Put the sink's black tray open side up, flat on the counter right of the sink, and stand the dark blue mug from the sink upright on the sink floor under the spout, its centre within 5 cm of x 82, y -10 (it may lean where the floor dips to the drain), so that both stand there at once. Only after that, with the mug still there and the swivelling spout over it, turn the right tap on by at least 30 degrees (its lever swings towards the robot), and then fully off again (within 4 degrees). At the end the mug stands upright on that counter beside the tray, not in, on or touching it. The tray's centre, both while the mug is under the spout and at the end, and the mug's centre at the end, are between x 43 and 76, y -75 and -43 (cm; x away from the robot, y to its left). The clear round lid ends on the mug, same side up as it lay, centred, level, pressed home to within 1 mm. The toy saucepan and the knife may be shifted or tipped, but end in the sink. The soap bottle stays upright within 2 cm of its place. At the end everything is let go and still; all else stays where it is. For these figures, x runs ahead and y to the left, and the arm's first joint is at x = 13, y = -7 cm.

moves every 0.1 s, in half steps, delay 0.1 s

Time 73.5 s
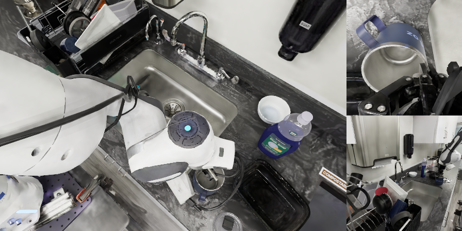C563 R521672292518598509444503583005e429530265

R504514501502496500527
R502514502502496502525
R500510502502498502515
R499500504500498502506
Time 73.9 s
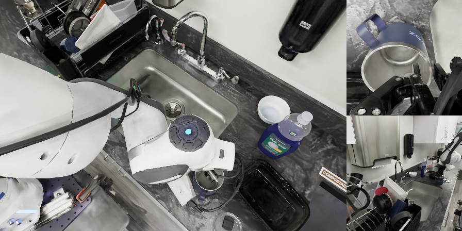C563 R522674292518598510443502582029e431531265

R498494502
R496490503
R494492501
R494494501
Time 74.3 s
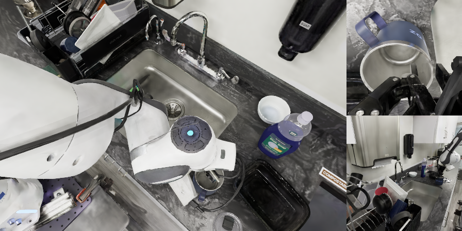C563 R522674292518598510443502582032e431532265

R492494499
R494494499
R494494499
R487456494
R480420489
R489420465496482503490
